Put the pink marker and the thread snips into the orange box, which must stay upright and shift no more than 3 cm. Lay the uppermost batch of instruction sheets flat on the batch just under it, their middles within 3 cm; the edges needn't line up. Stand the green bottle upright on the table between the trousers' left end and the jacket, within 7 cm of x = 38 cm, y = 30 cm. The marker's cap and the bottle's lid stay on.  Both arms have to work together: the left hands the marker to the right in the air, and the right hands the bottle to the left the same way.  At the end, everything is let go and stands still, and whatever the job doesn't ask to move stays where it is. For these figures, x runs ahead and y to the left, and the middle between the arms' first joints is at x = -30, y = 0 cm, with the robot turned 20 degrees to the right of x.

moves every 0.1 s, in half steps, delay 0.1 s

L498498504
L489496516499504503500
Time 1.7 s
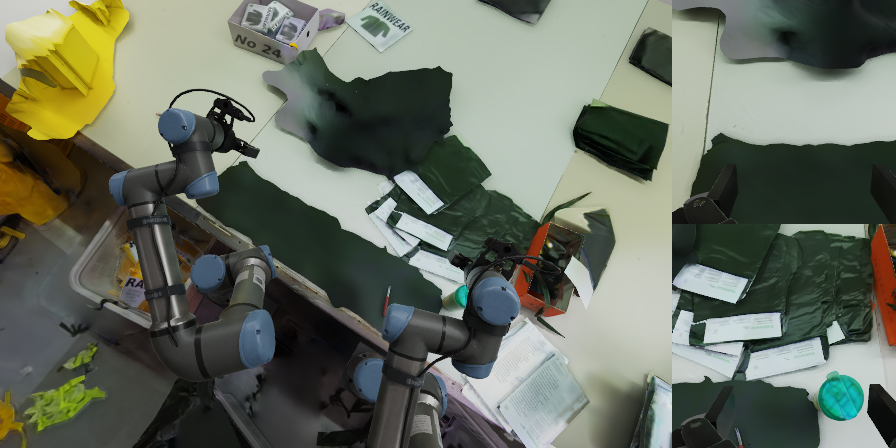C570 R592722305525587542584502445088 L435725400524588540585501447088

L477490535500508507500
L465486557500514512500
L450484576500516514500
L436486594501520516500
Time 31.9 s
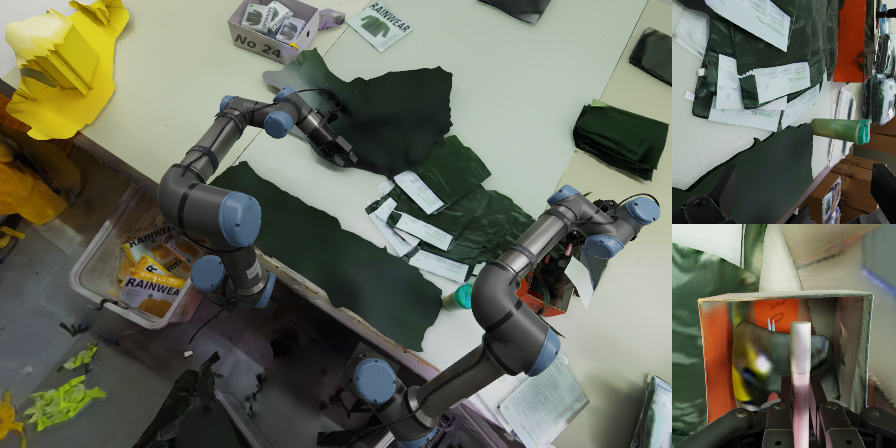C570 R708794339500600500589500454014 L516764402569554452545416469088

R499506498
R499506498
R500504500
hold
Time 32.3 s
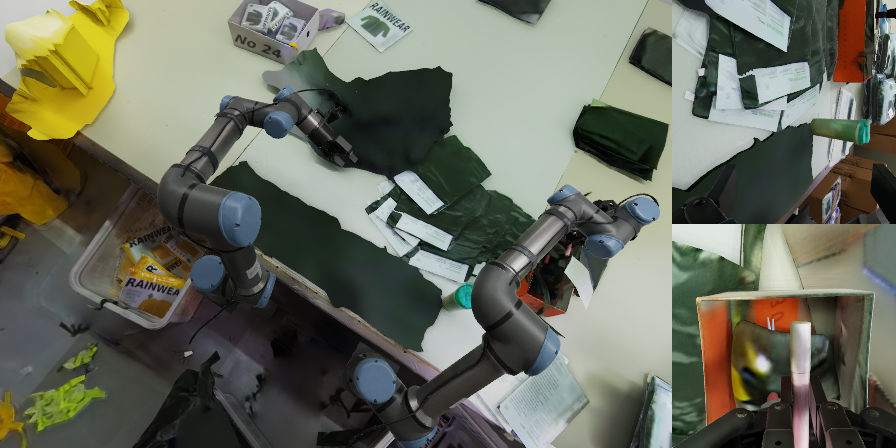C570 R708794339499600500589500455014 L516764402569554452545416469088

hold
R500512500 L499500498510506489500
R500524500 L498500497518514479500
R500522500 L498500497516512483500
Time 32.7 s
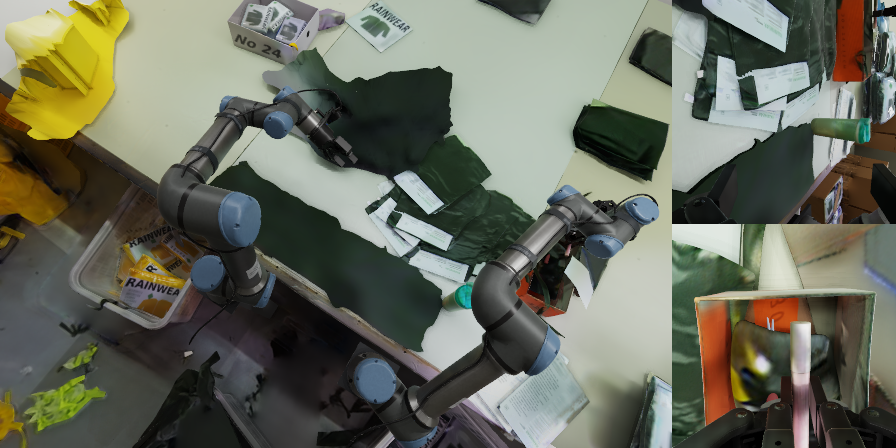C570 R708796339499600500589500455014 L516764402569554452541416465088

R500524500 L498500497516514483500
R500526500 L498500497519514481500
R500524500 L499500498517512482500
R500524500 L499500498516512483500
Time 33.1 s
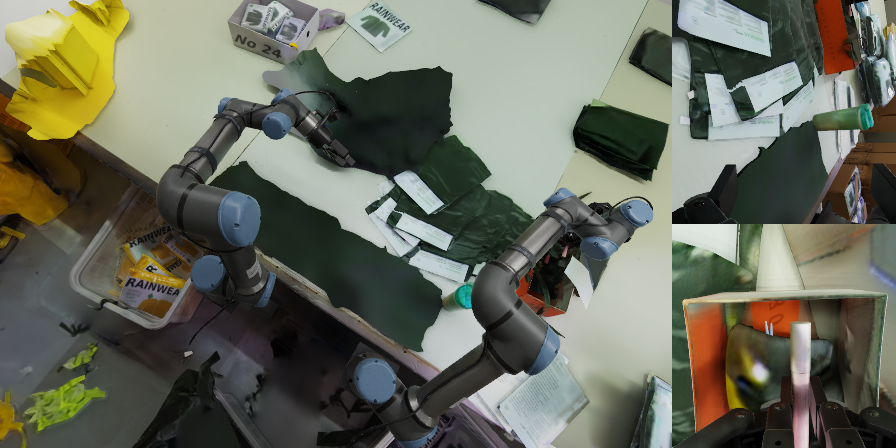C570 R708800339499600500589500455014 L516764401571551452527417452088

R500528500 L498500497518516479500
R499524498 L498500497514514482500
R499522498 L499500498516512483500
R500526500 L499500498518514479500
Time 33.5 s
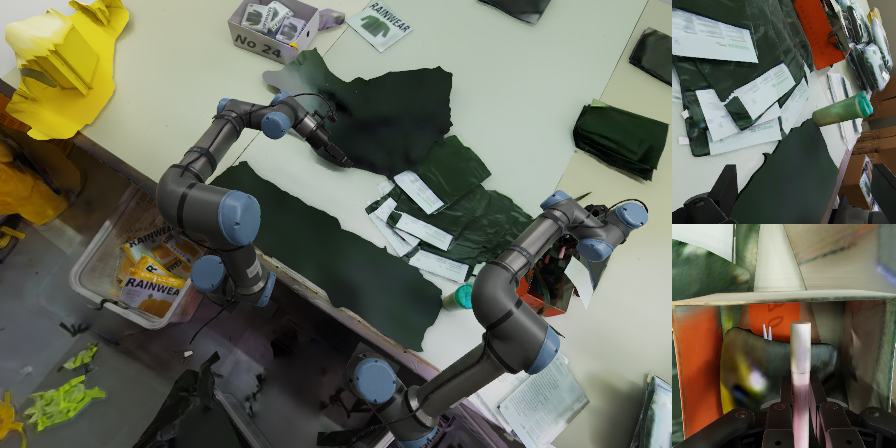C570 R708804339499600500589500455014 L516763401572548450514419442088

R500522500 L499500498516512483500
R500518500 L499502498514512482500
R500516500 L499500498518514479500
R500516500 L498500497525520473500
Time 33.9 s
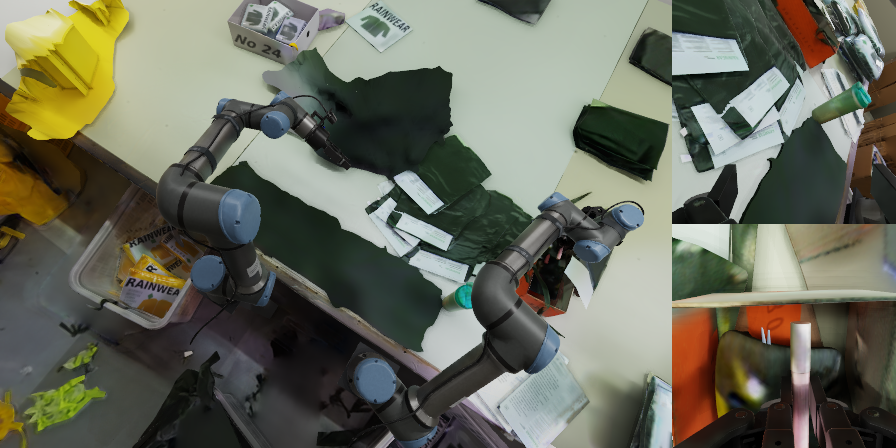C570 R708807339499600500589500455014 L516763400574545450502424435088

R500514500 L496500498526520474500
R500506500500500500514 L496500498525520473500
R500504500500500500509 L498500497525520473500
R500500500500500500508 L498500497525520473500
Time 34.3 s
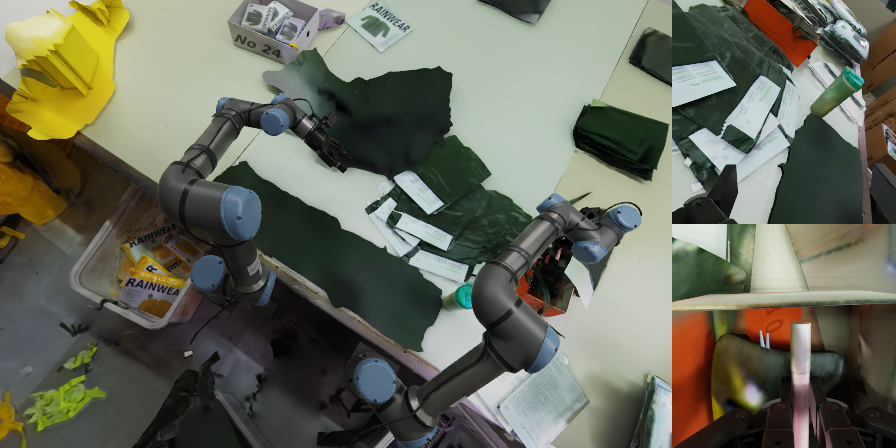C570 R708809339499600500589500455017 L515763399574540447477440423088

L498500497525520473500
R500488500 L498500497525520473500
R500476500 L499500498524518474500
R500476500 L500500500516512483500
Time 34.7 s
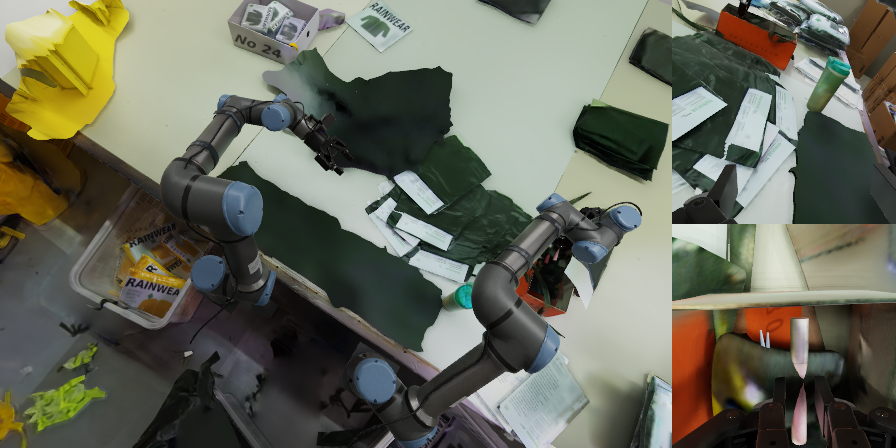C570 R708809339499600500589500455022 L515763398574537443460456419088

R500472500 L497500499516512483500
R500470500 L496500498518514479500
R501472502 L498502497516512483500
R501474502 L499502498514512484500
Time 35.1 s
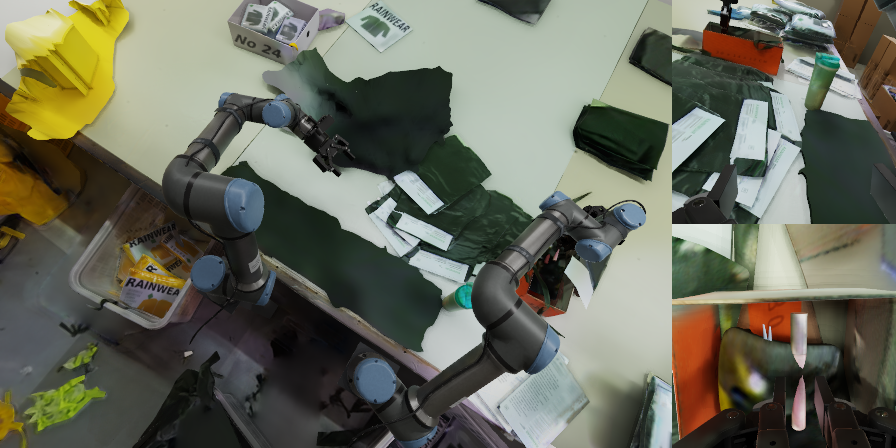C570 R707805338499600499589501455022 L514763398573534441448472419088

R501474502 L499500498514512484500
R500472500 L499500498517514482500
R501472502501500497540 L499500498514512484500
R500474500501500497540 L500502496515512486500
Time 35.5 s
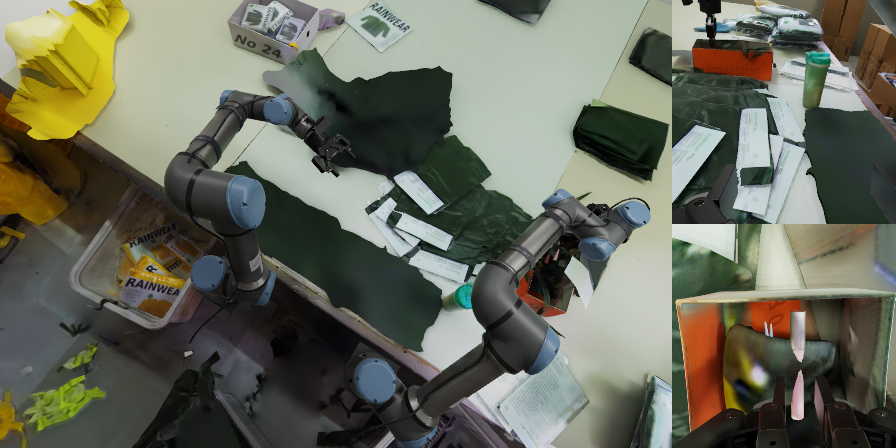C570 R708801339499600499589500455022 L514762397572532438439487422088

R501474502502500499540 L500502496514510484500
R500480500500500500540 L500502496511510488500
R501480502500500500540 L499500498506506494500
R502486499500500500529
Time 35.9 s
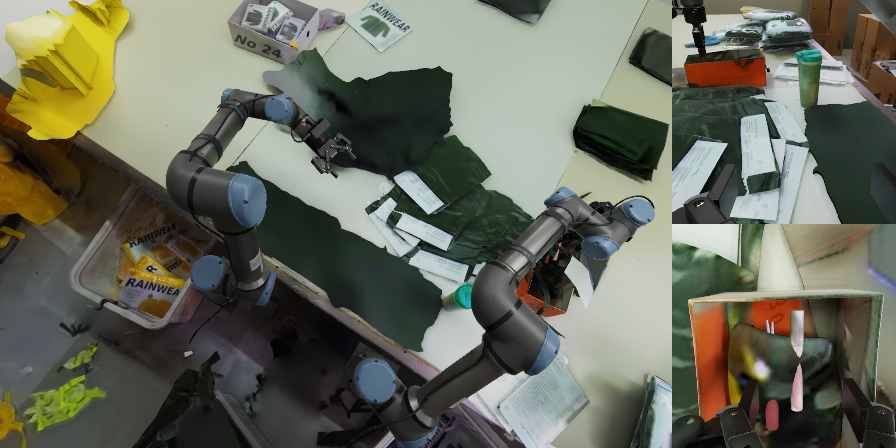C570 R708798339500600499589500455065 L514762397571531436433499425088

R500484500500500500517
R500488500500500500505
R500488500
R501486502
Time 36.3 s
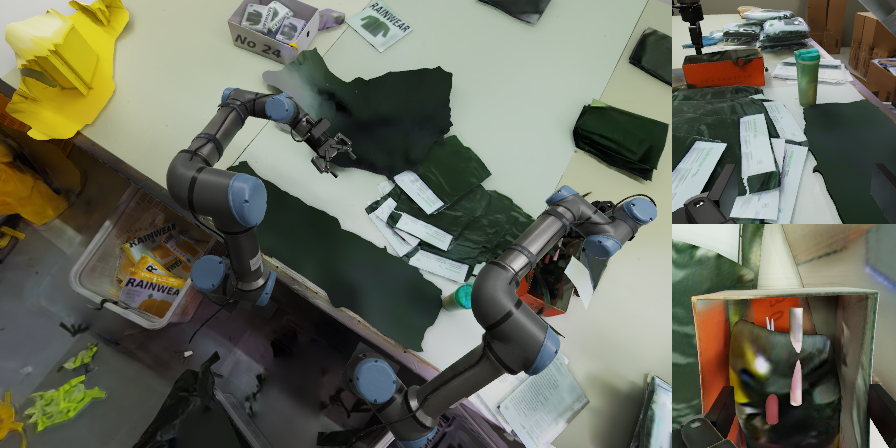C570 R708796339500600499589500455088 L514762397570531436433500426088

R500488500
R500488500
R500490500
R500488500
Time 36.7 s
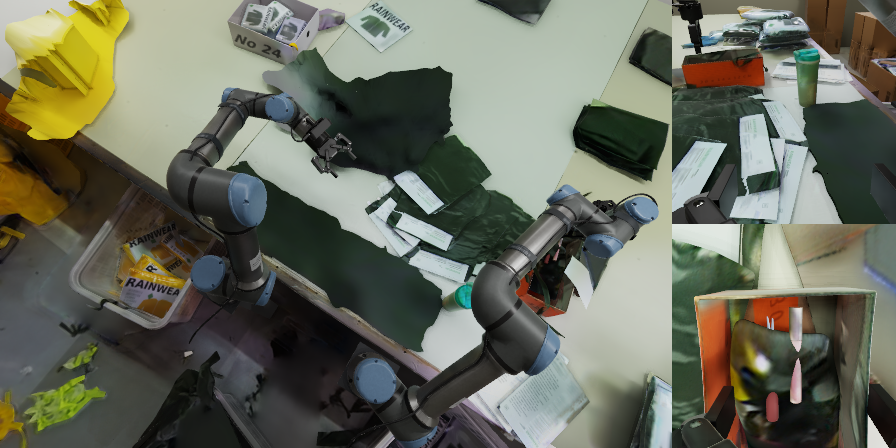C570 R708795339500600499589500455088 L514763397570531436433500426088

R501488502
R501486502
R501488502
R500492500
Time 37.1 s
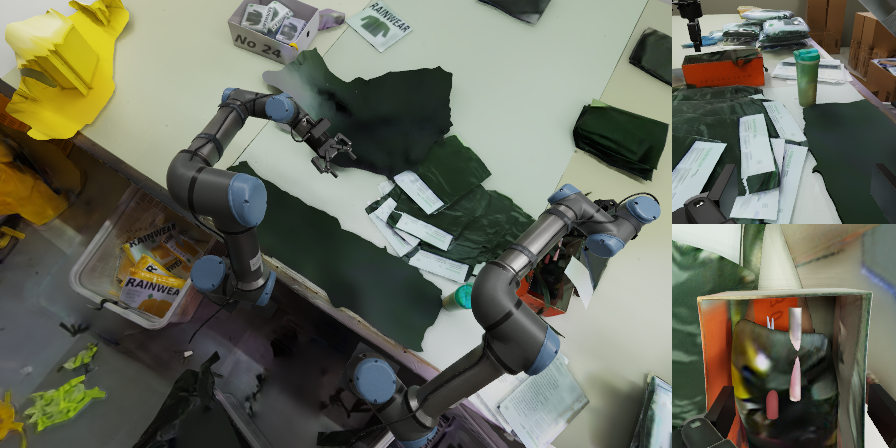C570 R708793339500600499589500455088 L514763397570531436433499426088

R500490500
R500488500
R500488500
R500488500
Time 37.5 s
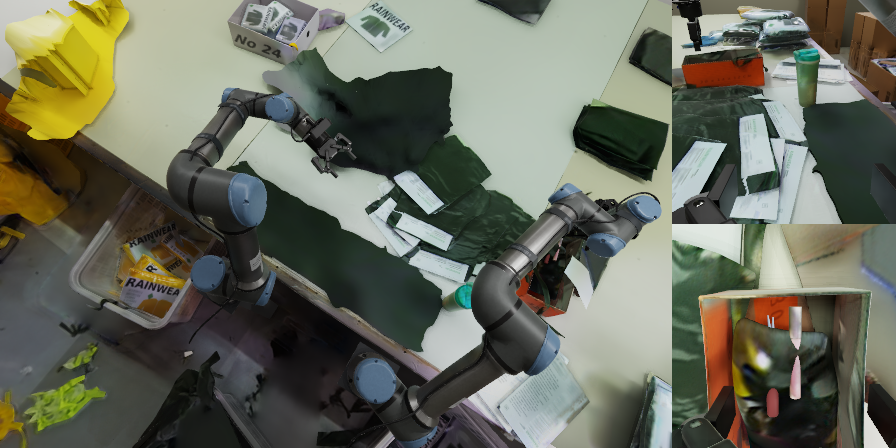C570 R708793339500600499589500455088 L514763397570531436433499426088

R500488500
R500490500
R501492502
R501492502
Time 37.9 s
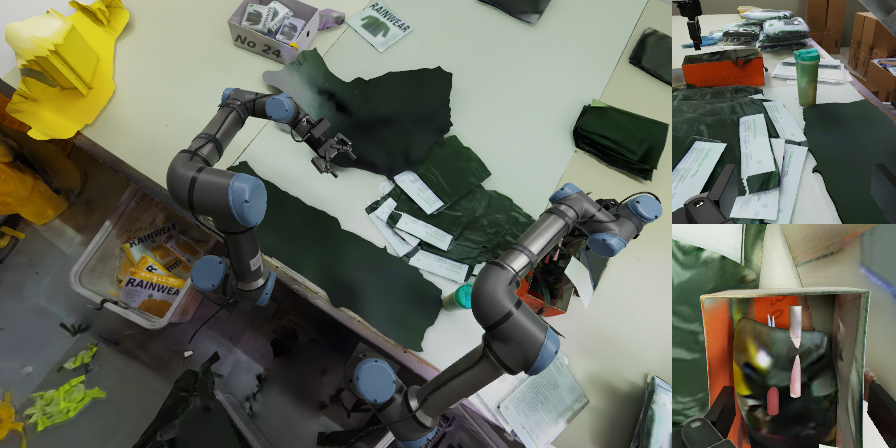C570 R708792339500600499589500455088 L514763397570531436433499426088

R501494502
hold
hold
R500496496
R504494483501496502500
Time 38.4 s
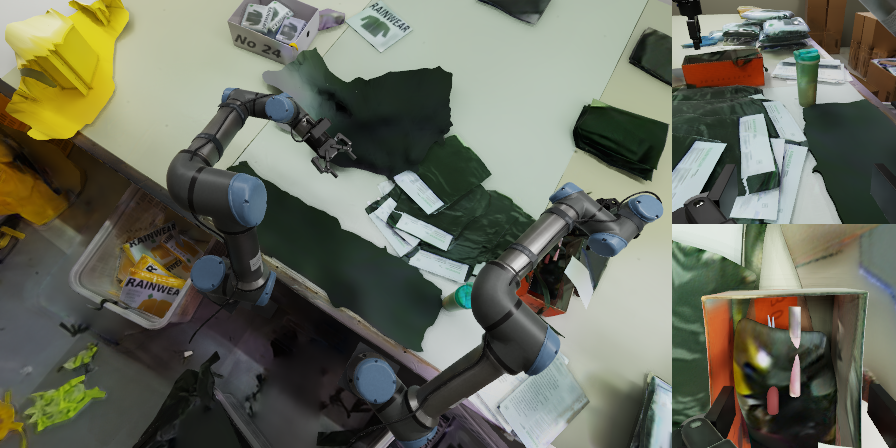C570 R708791339500600499589500455088 L514763397570531436433499426088

R508490464501492502500
R515488441502488503500
R515480422502484503500
R517478407502480503500
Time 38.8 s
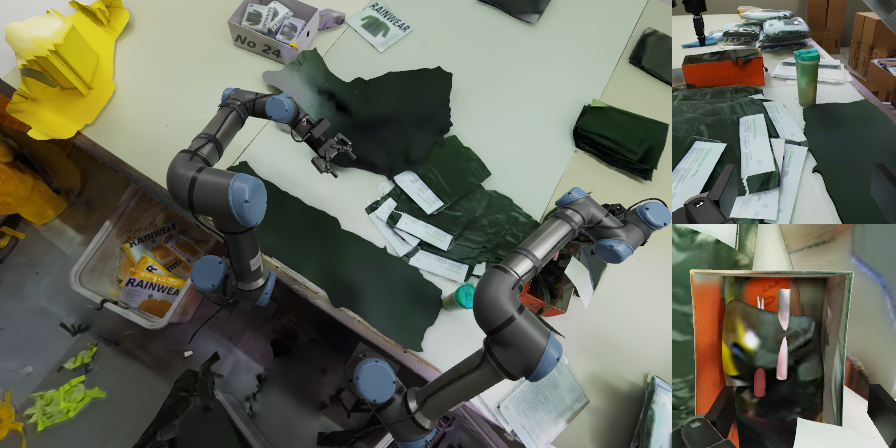C570 R709789331499600500591501460088 L514763397570531436433499426088

R515474392502476503500
R514470378503474505500
R511468366504472507500
R506466358504468507500
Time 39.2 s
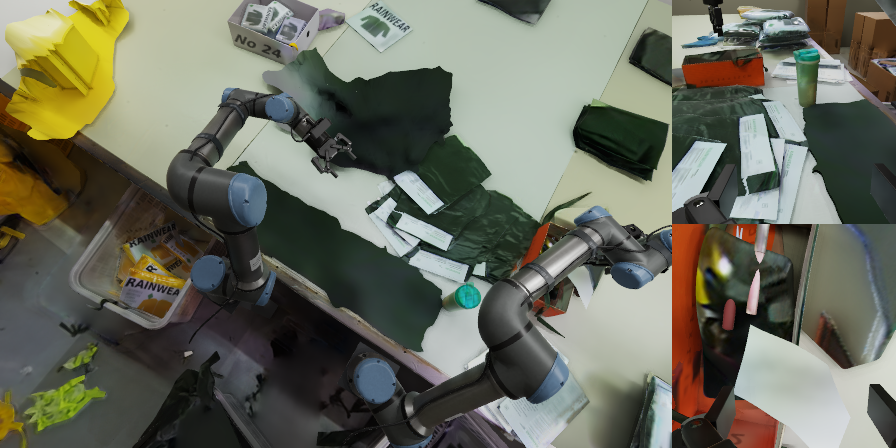C570 R712785314497600501596504472088 L514763397570531436433499426088

R500464349506466506500
R494464346508466505500
R487464343509466504500
R480464343509464504500
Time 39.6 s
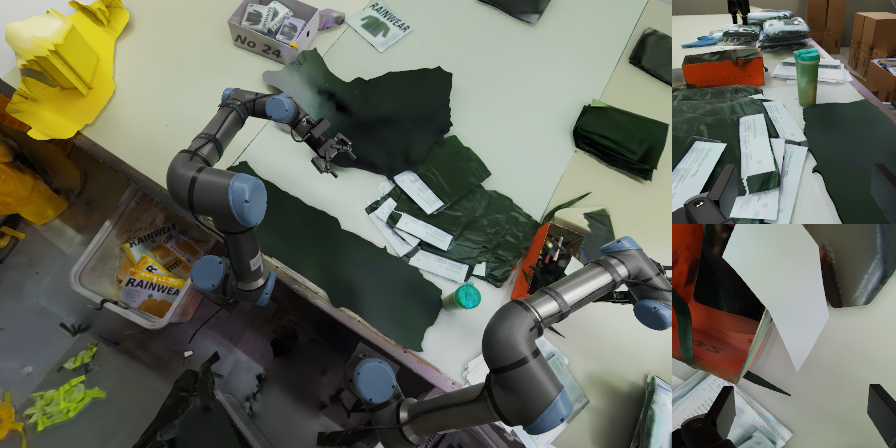C570 R713778287492600504599508493088 L514763397570531436433499426088

R473464343509464504500
R466464347511464503500
R459466354511466503500
R454468361513466502500
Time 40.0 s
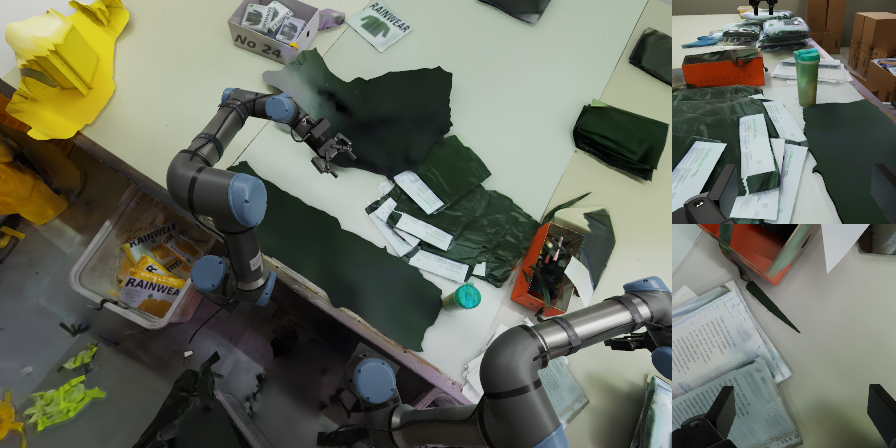C570 R707770255489599508598509519088 L514763397570531436433499426088

R451470368512468500500
R447472377513468499500
R446474387511470498500
R447478399511472498500
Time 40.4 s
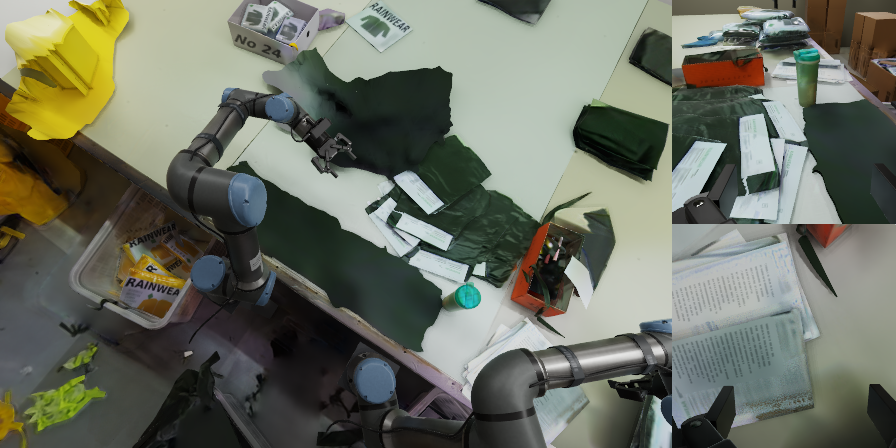C570 R698764231487598513592507540088 L514763397570531436433499426088

R450480411511476498500
R453484424511478498500
R458486436508482497500
R465490451505486497500
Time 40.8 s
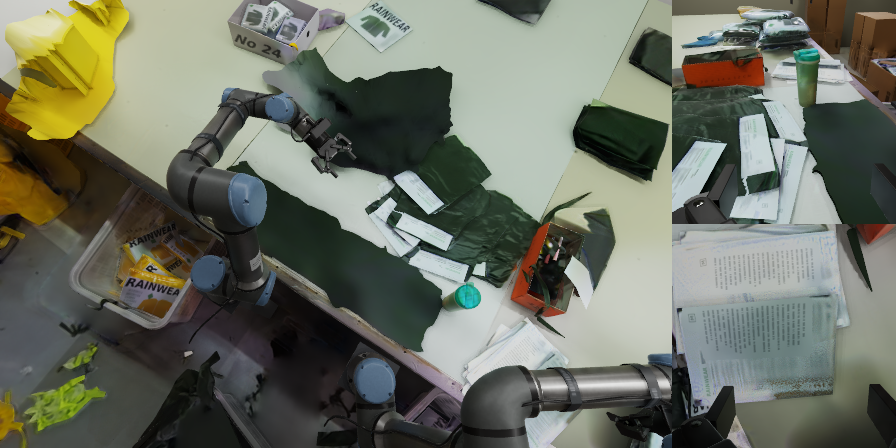C570 R689761215486597518584503554088 L514763397570531436433499426088

R473492465503490498500
R485496479504494500500
R494498490
hold
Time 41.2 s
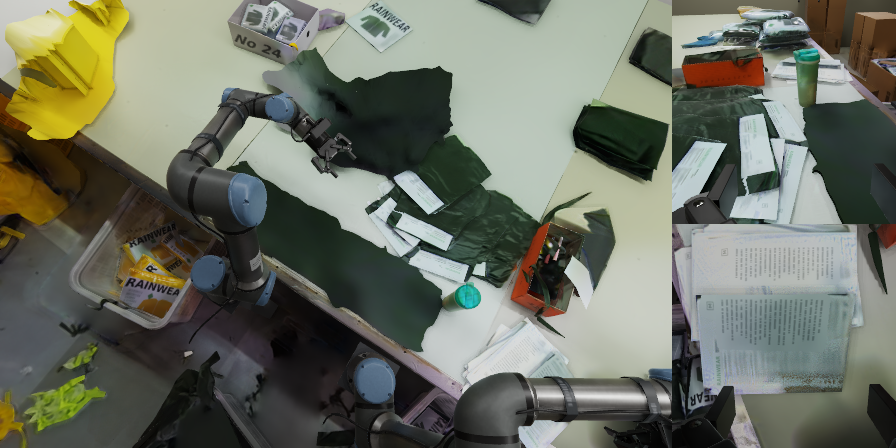C570 R685759209486597519581500559088 L514763397570531436433499426088

hold
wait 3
R505514497
R516544488496500498500
R533586473492500495500
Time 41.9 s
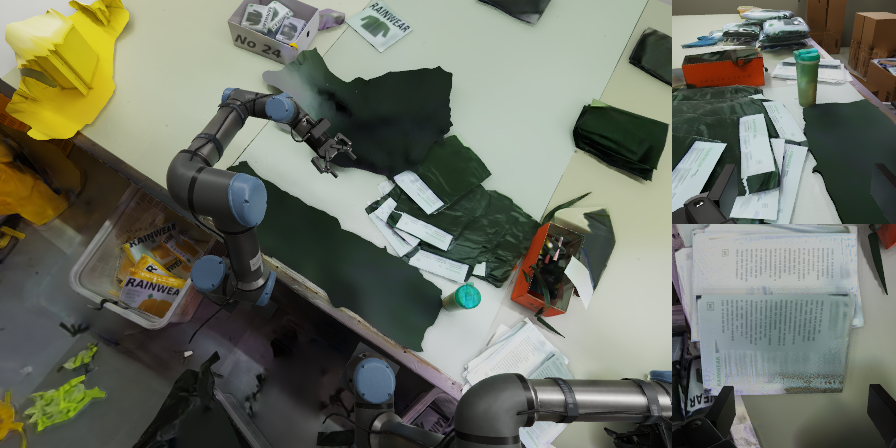C570 R685760209486597520581500559088 L514763397570531436433499426088

R541628460489500493500
R544658449488500491500
R538676444486500490500
R529682440484500489500
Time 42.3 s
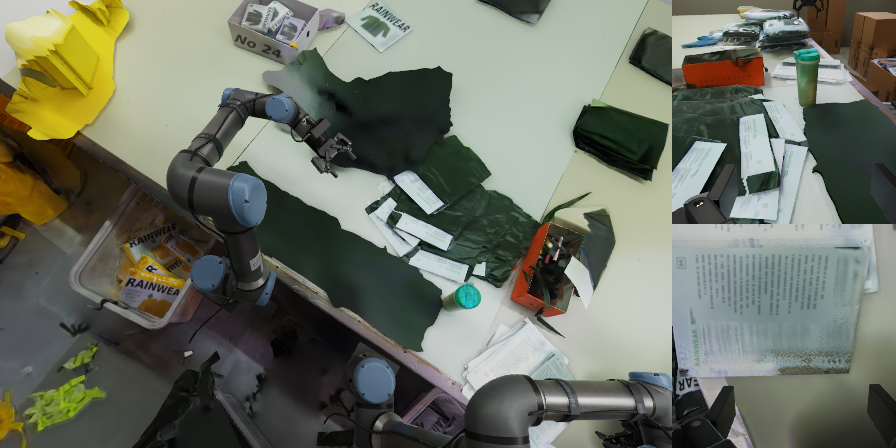C570 R692780203490599514581500559088 L514763397570531436433499426088

R517678440485500491500
R504662446485500491500
R495638451489500493500
R490604464490502495500
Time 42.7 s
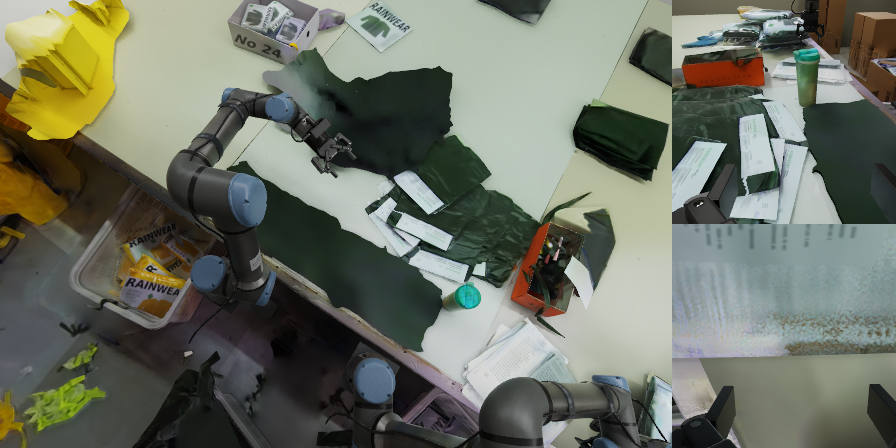C570 R696812192497600505581500559088 L514763397570531436433499426088

R492566476493502497500
R495528492
R498508497
hold
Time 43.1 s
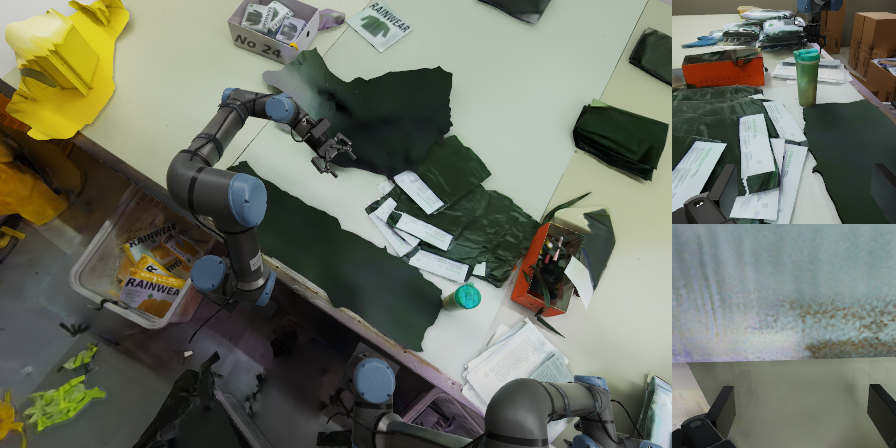C570 R695826187500600500581500558088 L514763397570531436433499426088

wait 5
R500506500
R500510500
R500514500
R500514500
R500516500
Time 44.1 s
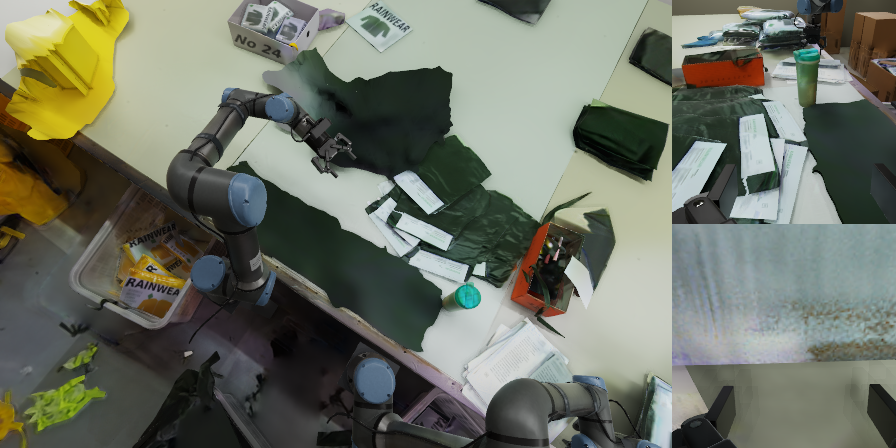C570 R695828187500600500581500558088 L514763397570531436433499426088

R500516500
R500514500
R500510500
R500506500
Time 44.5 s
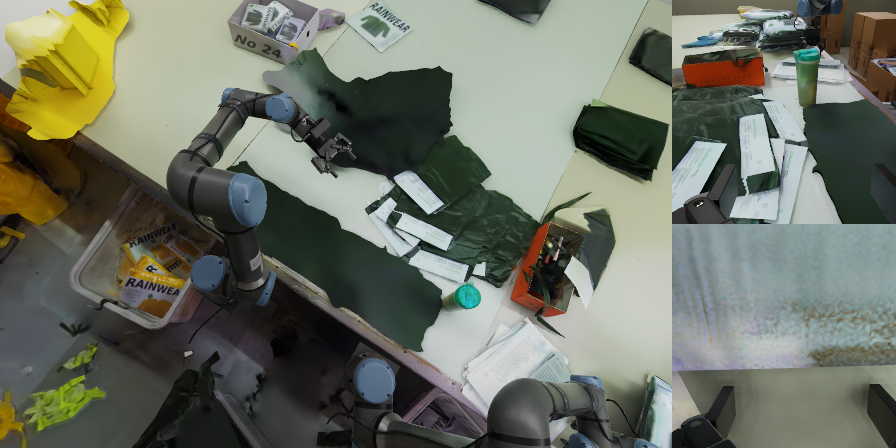C570 R695830187500600500581500558088 L514763397570531436433499426088

R500506500
R497504502
R494502506
R492500510
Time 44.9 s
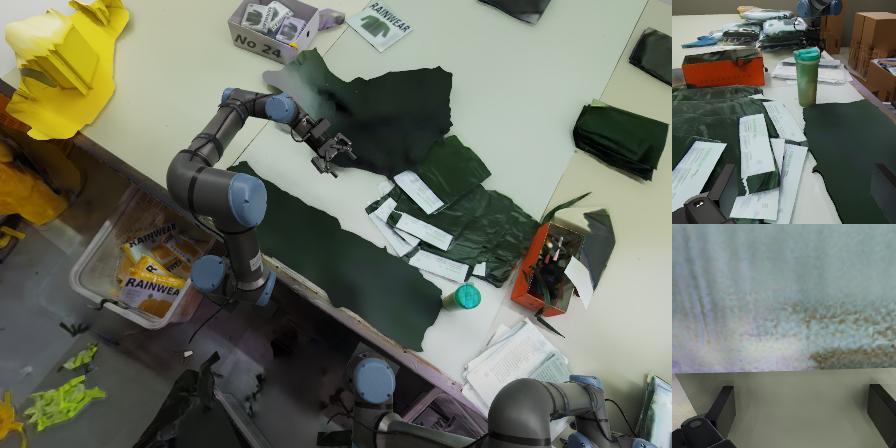C570 R695831187500600500581500558088 L514763397570531436433499426088

R495498510
R493498511
R492498514
R489496516
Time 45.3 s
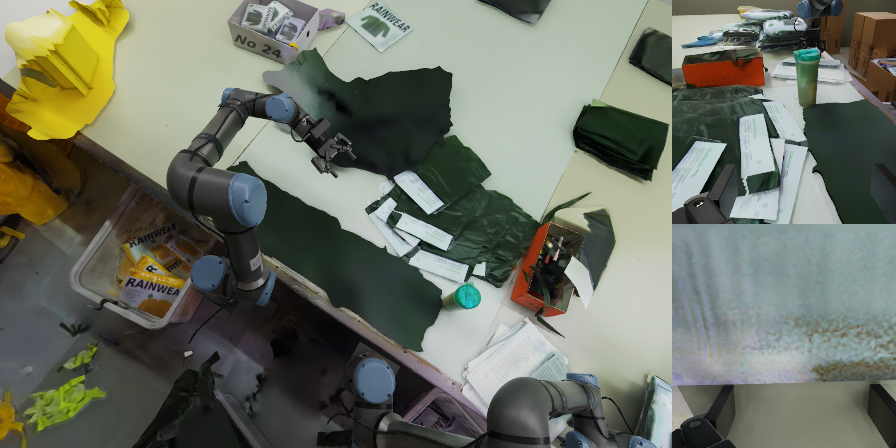C570 R693831188500600500581500558088 L514763397570531436433499426088

R489496516
R493496511
R495498510
R495498510
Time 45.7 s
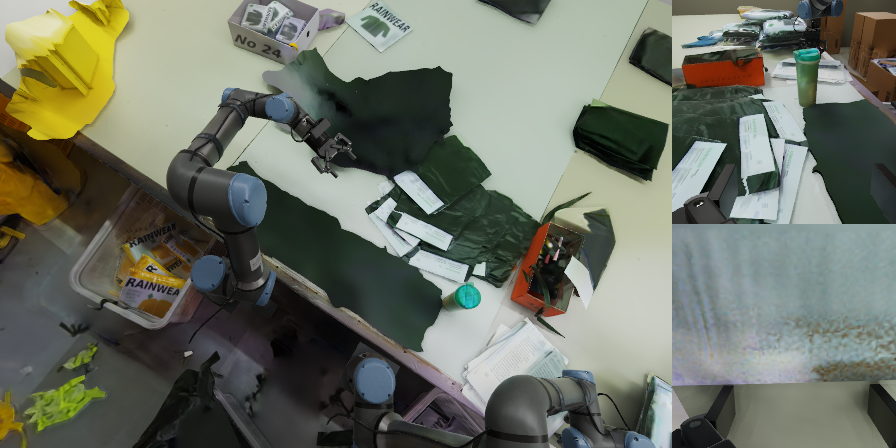C570 R691831191500600500581501558088 L514763397570531436433499426088

R495498510
R495496510
R495496510
R495498510
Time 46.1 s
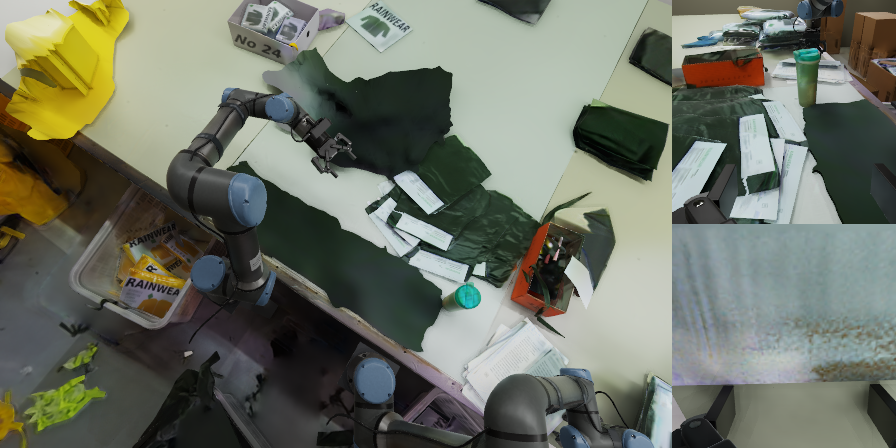C570 R690831192500600500581501558088 L514763397570531436433499426088

R497498507
R497498507
R495496508
R495496508
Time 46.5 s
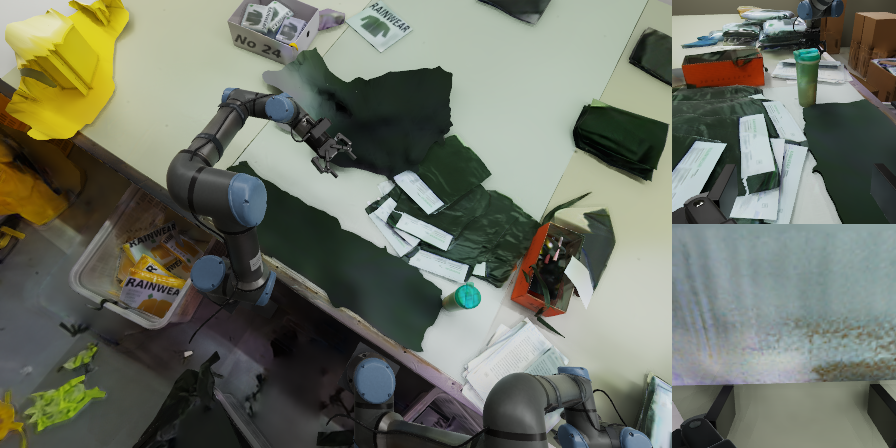C570 R689831194500600500581501558088 L514763397570531436433499426088

R497496507
R499498506
R499498506
R499498506
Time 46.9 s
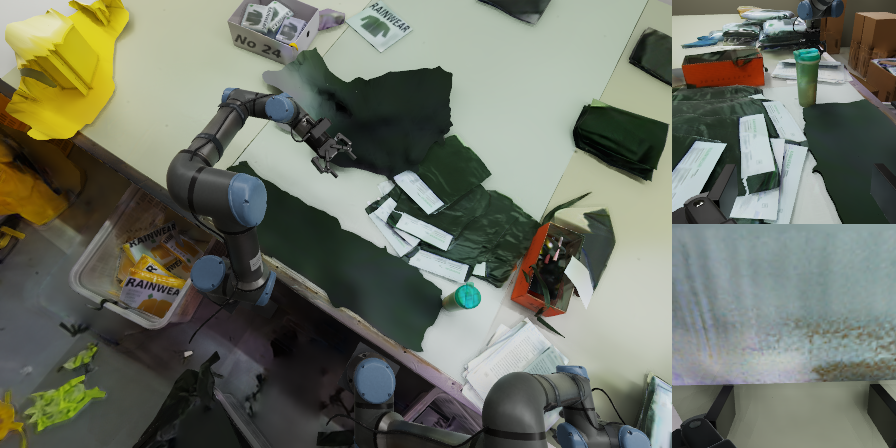C570 R689831194499600500581501558088 L514763397570531436433499426088

R497496507
R497496507
R497498507
R499498506
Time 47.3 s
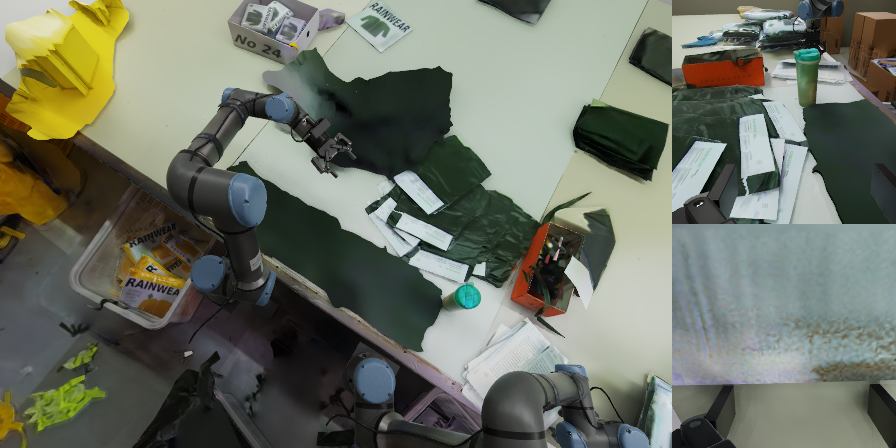C570 R688831195500600500581501558088 L514763397570531436433499426088

R499498506
R497496507
R497496507
R498498504
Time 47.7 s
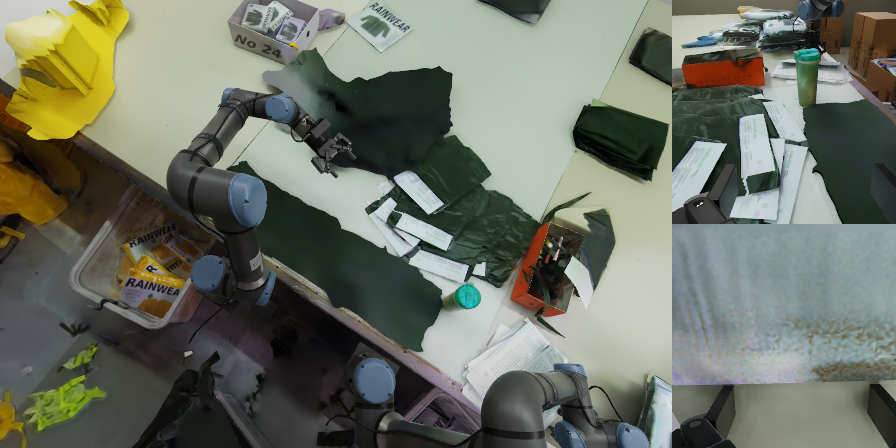C570 R688831196500600500581501558088 L514763397570531436433499426088

hold
hold
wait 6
R501486502
R500476500
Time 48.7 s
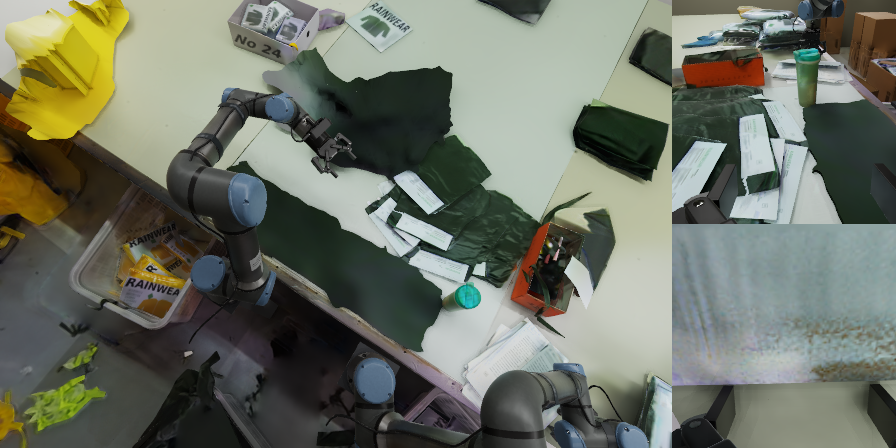C570 R687831196500600500581500558088 L514763397570531436433499426088

R502470499
R502472499
R507482493
R513492487
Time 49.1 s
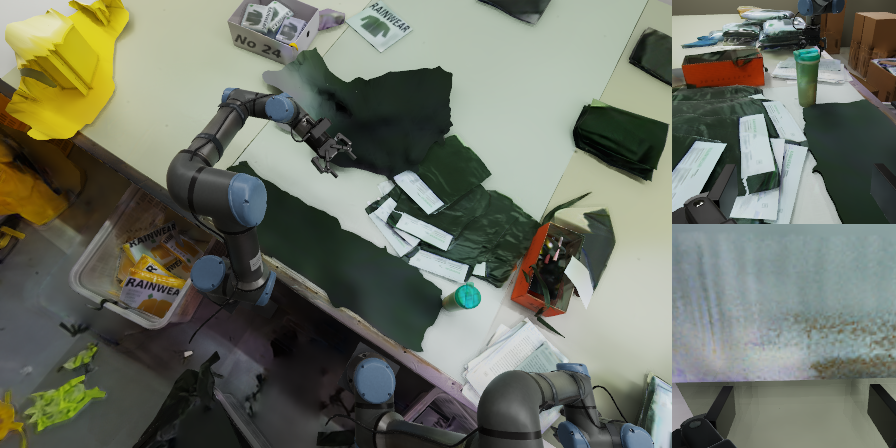C570 R687827196500600500581501558088 L514763397570531436433499426088

R511512488
R504528495
R496522505
R489512512
